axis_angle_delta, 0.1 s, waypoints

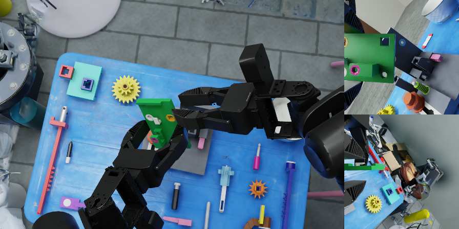R 366 -15 232, 11 87 -48, 80 -36 -48, 35. L 345 16 175, 79 -37 -48, 12 87 -48, 75. Camera 172 0 1089, 21 0 -98, 1 -100 0

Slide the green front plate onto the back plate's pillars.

right position: 0.0 1.2 -0.3; rotation: -0.03 -0.87 -0.48 0.7; gripper: 3.5
left position: 0.0 0.0 0.0; rotation: -0.95 -0.32 0.03 0.2; gripper: 3.4
